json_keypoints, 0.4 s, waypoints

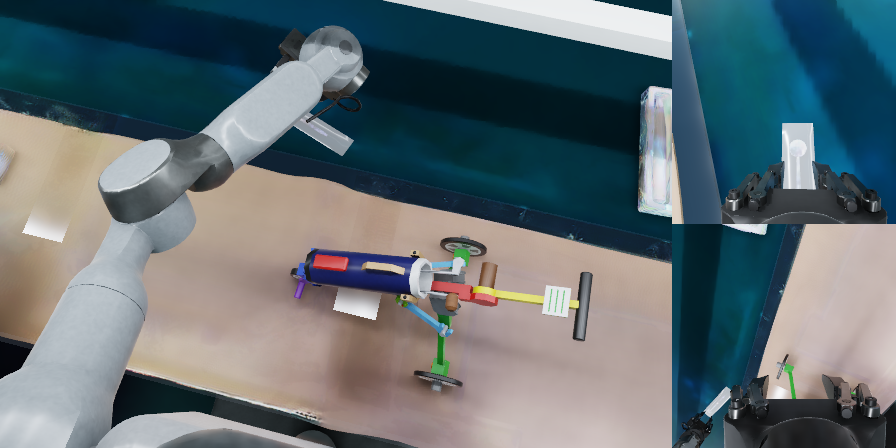R 420 -431 359, 11 43 -90, -91 -32 -26, 63. L 671 222 32, 17 47 -87, 94 -35 0, 33. Camera 136 -28 1060, 28 7 -96, 24 -97 0
{"right": {"points": [407.3, -482.0, 466.6, 457.8, -417.6, 369.6, 382.5, -443.9, 348.1]}, "left": {"points": [650.7, 166.5, 136.6, 695.7, 213.4, 32.3, 646.1, 231.6, 32.5]}}

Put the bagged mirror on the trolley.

{"right": {"points": [407.2, -482.0, 466.7, 457.5, -417.5, 369.8, 382.7, -443.7, 348.4]}, "left": {"points": [657.0, 181.9, 111.5, 702.1, 228.6, 7.2, 652.6, 247.0, 7.4]}}
